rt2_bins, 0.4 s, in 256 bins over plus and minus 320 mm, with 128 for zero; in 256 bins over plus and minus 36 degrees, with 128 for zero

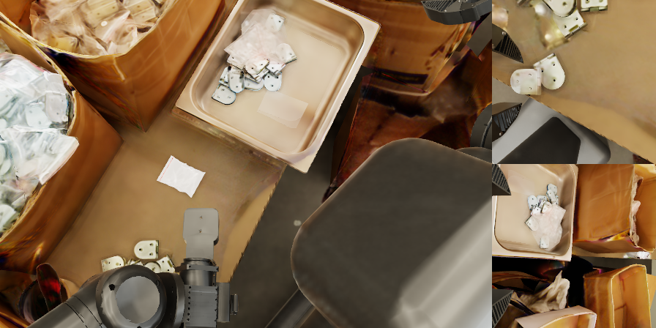R 264 -443 241, 77 30 -57, 37 -93 0, 94. L 196 128 31, 0 0 -100, -75 -66 0, 46. Camera 126 112 915, 20 -22 -95, -74 -67 0

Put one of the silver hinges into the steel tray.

0 128 128 128 128 128 128 0 128 128 124 128 128 128 134
